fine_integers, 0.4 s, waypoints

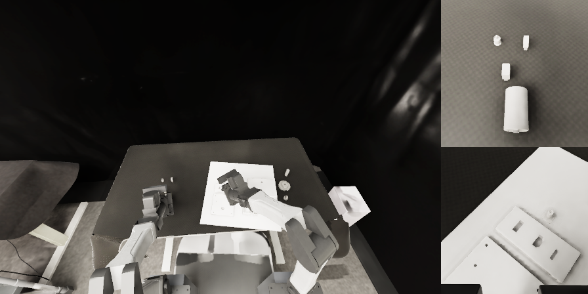R 365 -19 52, 55 36 -75, 54 -84 -1, 10. L 325 296 54, 75 11 -66, 14 -99 0, 55. Camera -58 20 865, 70 0 -72, -2 -100 -2
36470,-1948,5238,-26545,-7760,-9934,960,32463,29626,5430,-27970,-1954,-12746,5503

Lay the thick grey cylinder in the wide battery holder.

36597,-1978,5004,-26592,-7728,-10043,0,32859,29715,5901,-27859,-1947,-12942,5526
